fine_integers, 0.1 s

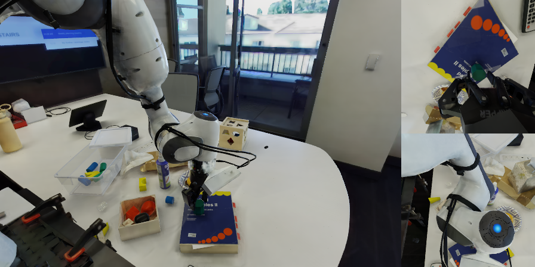R 489 -245 84, 1 9 -100, -96 28 2, 55. Camera 9 -546 638, 77 46 -44, 51 -86 -2
48872,-24534,8406,-18527,24645,988,5454

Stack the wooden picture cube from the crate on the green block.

48110,-23512,12614,-17387,25668,868,5472
